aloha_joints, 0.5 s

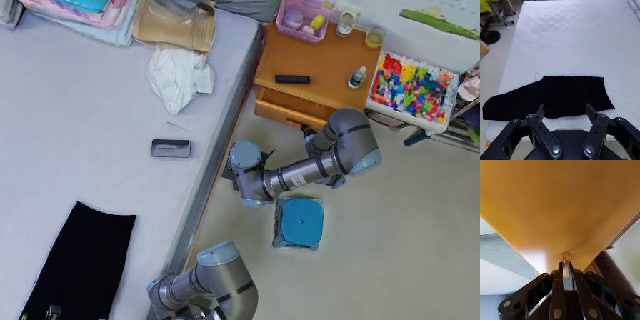R joints -235 -148 -129 -44 165 -43, -195 -629 -122, 71 -69 -16, 0 23 -97, 15. L joints -44 -54 -110 -85 70 42, 382 410 416, 48 0 -88, -1 -100 0, 88. Camera -100 10 1718, 7 -21 -98, -94 -33 0
[-0.768, -0.947, -1.922, -1.480, 1.217, 0.740, 1.00, -4.107, -2.591, -2.245, -0.767, 2.887, -0.748, 0.17]

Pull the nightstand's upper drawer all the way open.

[-0.768, -0.947, -1.922, -1.480, 1.217, 0.740, 1.00, -4.283, -2.551, -2.238, -1.076, 2.733, -1.024, 0.00]
